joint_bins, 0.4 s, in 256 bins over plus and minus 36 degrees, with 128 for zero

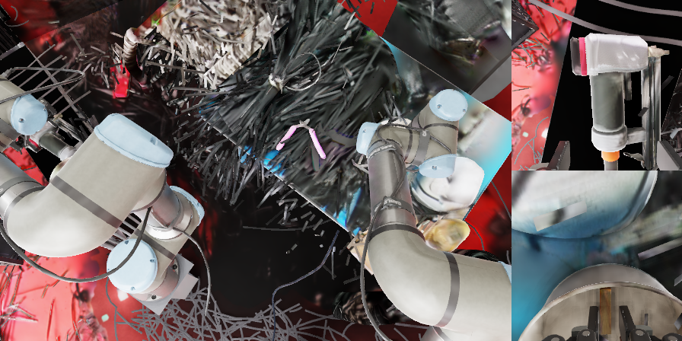R joints -69 -126 -87 -56 90 134, 684 -145 534, -1 0 -100, -92 39 1, 21. L joints -1 -90 -118 -63 91 2, 138 711 640, 0 0 -100, 100 -5 0, 75. Camera 78 -17 1697, 26 17 -95, 54 -84 0

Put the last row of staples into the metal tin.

126 155 115 114 127 157 77 128 128 128 128 128 128 219
